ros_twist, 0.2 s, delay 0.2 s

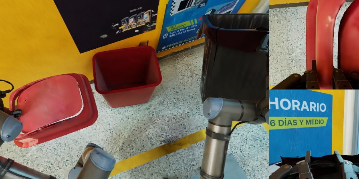R 619 -434 918, 99 -6 9, -6 -100 0, 40. L 238 586 553, 11 19 -98, 50 -86 -11, 20. Camera 139 -19 1381, 38 6 -92, 16 -99 0

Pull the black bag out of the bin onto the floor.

right_twist: {linear: {x: 0.029, y: -0.001, z: -0.040}, angular: {x: 0.00, y: 0.05, z: 0.00}}
right_gripper: {position: 0.001}
left_twist: {linear: {x: 0.000, y: 0.000, z: 0.000}, angular: {x: 0.00, y: 0.00, z: 0.00}}
left_gripper: {position: 0.000}
